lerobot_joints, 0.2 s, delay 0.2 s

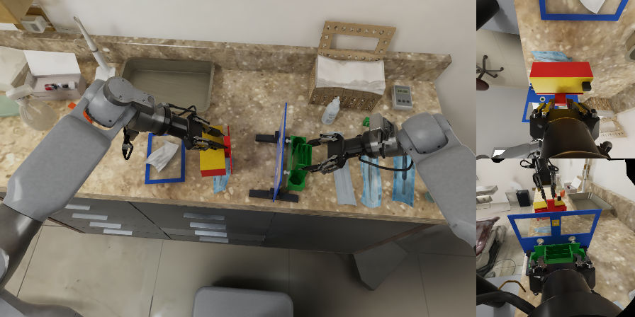R joints -102 -52 55 74 96 3 -71, 544 -128 88, 4 78 -63, 100 -5 0, 66. L joints 103 47 -77 -77 93 -20 -67, 543 89 147, 12 -75 -65, 99 16 0, 28. Camera 176 24 821, 43 3 -90, 8 -100 0
{"right_j1.pos": -102.0, "right_j2.pos": -51.9, "right_j3.pos": 55.3, "right_j4.pos": 74.4, "right_j5.pos": 95.7, "right_j6.pos": 3.3, "right_j7.pos": -71.5, "right_grip.pos": 75, "left_j1.pos": 103.2, "left_j2.pos": 47.4, "left_j3.pos": -77.0, "left_j4.pos": -76.9, "left_j5.pos": 92.6, "left_j6.pos": -19.9, "left_j7.pos": -66.9, "left_grip.pos": 32}

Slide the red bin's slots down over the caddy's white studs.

{"right_j1.pos": -102.4, "right_j2.pos": -51.2, "right_j3.pos": 56.5, "right_j4.pos": 74.4, "right_j5.pos": 94.7, "right_j6.pos": 2.5, "right_j7.pos": -71.4, "right_grip.pos": 28, "left_j1.pos": 106.0, "left_j2.pos": 54.7, "left_j3.pos": -78.9, "left_j4.pos": -72.5, "left_j5.pos": 89.9, "left_j6.pos": -17.0, "left_j7.pos": -69.2, "left_grip.pos": 0}
